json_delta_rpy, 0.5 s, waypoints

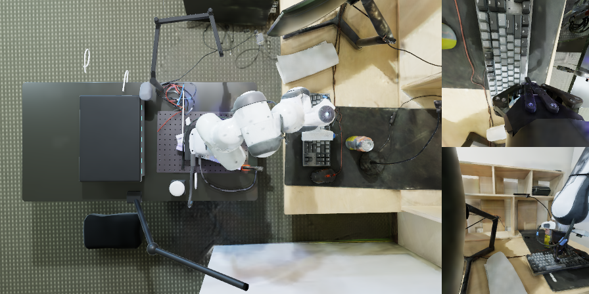R 412 111 72, -1 1 -100, -100 -1 1, 0. Camera 4 -25 1945, 0 0 -100, 100 1 0

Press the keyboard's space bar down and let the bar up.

{"arm": {"position": {"x": 2.6, "y": 0.2, "z": -1.2}, "rotation": {"roll": -0.3, "pitch": -0.1, "yaw": -0.1}}}
